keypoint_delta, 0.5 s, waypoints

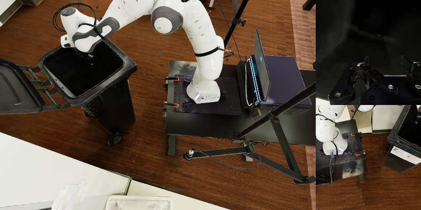R -432 852 704, -10 99 -4, 88 7 -48, 72. Camera 1058, 1 90 44, 100 -1 0

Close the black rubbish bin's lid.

R499456381470477522480503606
